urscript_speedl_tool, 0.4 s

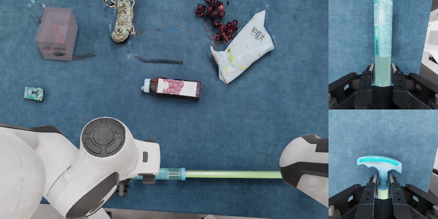R 376 802 138, 0 100 0, -1 0 -100, 18. L -97 804 142, 0 100 0, -1 0 -100, 27. Camera 843, 0 93 37, 100 0 0

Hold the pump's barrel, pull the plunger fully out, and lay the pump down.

speedl(in_tool([0.012, 0.007, 0.024, 0.00, 0.00, 0.00]), a=5) # right
rq_move(255) # right
speedl(in_tool([0.000, 0.006, 0.024, 0.00, 0.00, 0.00]), a=5) # left
rq_move(255) # left
